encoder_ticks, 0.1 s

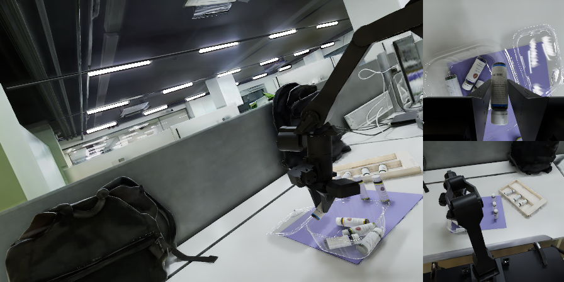R joints 12 108 68 -35 -8 -58, 374 107 97, 22 19 -96, 93 -33 14, 20. Camera -24 583 398, 86 -51 -6, -49 -78 -38
2190,3278,2822,1649,1957,1390,20

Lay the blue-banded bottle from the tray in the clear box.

2190,3295,2805,1682,1958,1389,15
